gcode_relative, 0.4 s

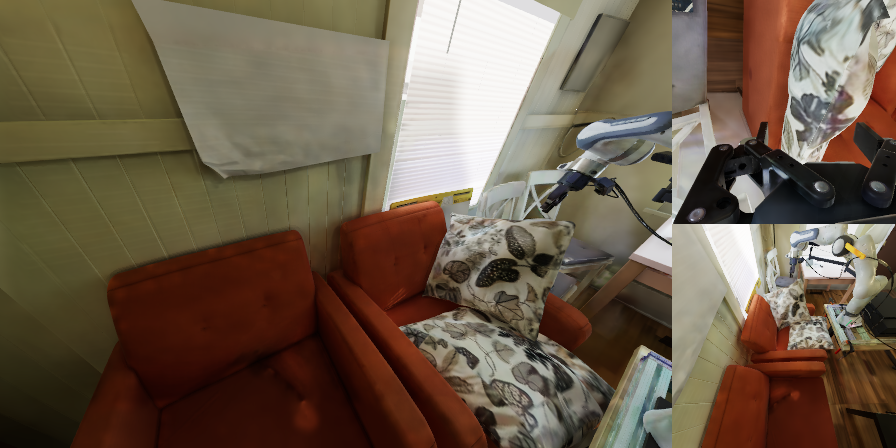R 491 -494 167, 13 43 -89, -7 90 43, 87. Camera 256 663 548, 73 -45 -52, -50 -86 3

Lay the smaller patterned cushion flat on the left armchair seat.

G91 G1 X1.1 Y11.3 Z-3.0 A1.2 B1.2 C-2.1 S87.7
